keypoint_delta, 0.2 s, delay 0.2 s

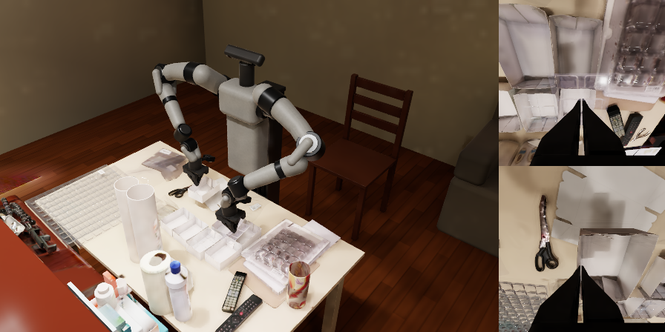R -233 1170 1571, 0 100 0, 80 0 -60, 2. L -59 1155 1251, 14 99 -2, 79 -13 -60, 2. Base. Camera 1254, 0 56 83, 100 0 0

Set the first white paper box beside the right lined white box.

R517503459506501500498501505 L488501488504498504511498499 B500500500
